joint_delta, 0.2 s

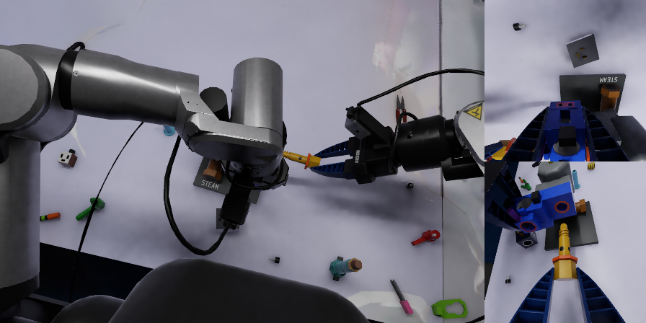R joints -63 -65 56 -74 47 -72 23, 409 -120 128, -9 78 -62, 96 -10 -26, 29. L joints -113 41 -90 -98 -72 -73 17, 336 8 137, 0 0 -100, 8 100 0, 44. Camera 127 -17 776, 36 8 -93, 22 -98 0

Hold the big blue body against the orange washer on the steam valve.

R500500500500500500500471 L503499498499496503502456
